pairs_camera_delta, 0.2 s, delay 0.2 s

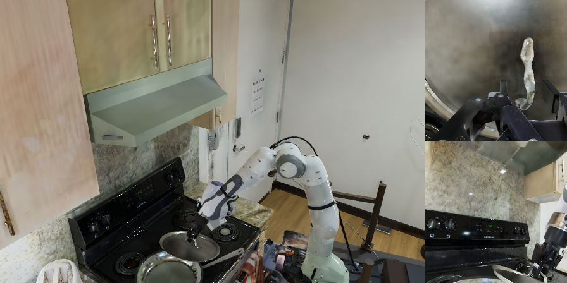R -105 504 1727, -38 88 29, -52 6 -85, 45. Camera 1340, 0 -90 -43

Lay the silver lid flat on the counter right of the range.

position x=-9 y=+0 z=+1 rotation rx=-0.7 ry=-1.0 rz=+0.9 grip=+1
